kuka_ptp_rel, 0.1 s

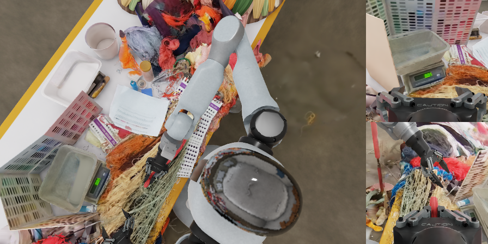R joints -159 -45 105 133 55 -24 -3, 246 139 270, 4 81 -58, 97 9 20, 12. L joints 134 -52 -71 -135 -46 16 10, 297 329 203, 78 -22 -58, -26 -96 2, 101. Camera 134 46 1265, 12 -19 -97, -85 -53 0

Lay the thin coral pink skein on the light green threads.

R: PTP_REL {A1 0.02, A2 -4.02, A3 -2.74, A4 -2.56, A5 0.21, A6 1.64, A7 2.84}
R: GRIP(0.0)
